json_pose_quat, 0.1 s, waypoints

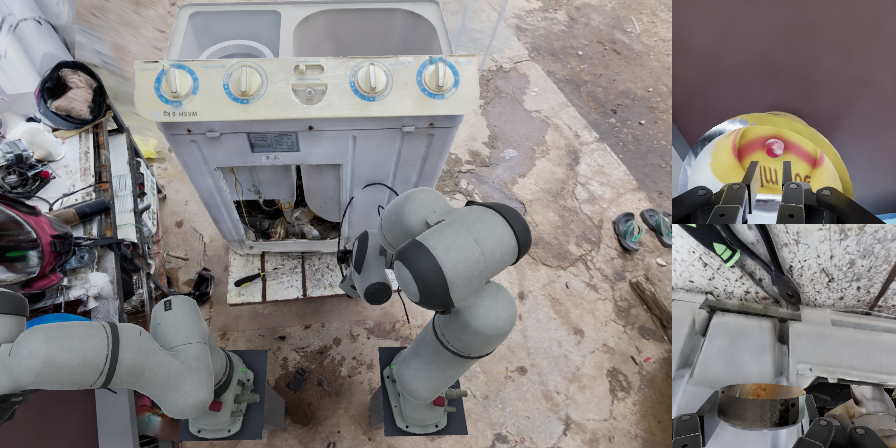R 379 -120 220, 69 10 -72, -14 99 1, 65. L 39 787 120, 6 -3 -100, 19 98 -2, 22. Camera -175 -41 1361, 49 -1 -87, -2 -100 0
{"right": {"position": [0.379, -0.120, 0.220], "rotation": [0.375, -0.063, 0.925, 0.029], "gripper": 0.065}, "left": {"position": [0.039, 0.787, 0.120], "rotation": [0.034, 0.095, 0.995, -0.012], "gripper": 0.022}}

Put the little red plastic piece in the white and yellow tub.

{"right": {"position": [0.386, -0.035, 0.229], "rotation": [0.434, -0.096, 0.894, 0.062], "gripper": 0.025}, "left": {"position": [0.035, 0.789, 0.187], "rotation": [0.033, 0.097, 0.995, -0.014], "gripper": 0.026}}
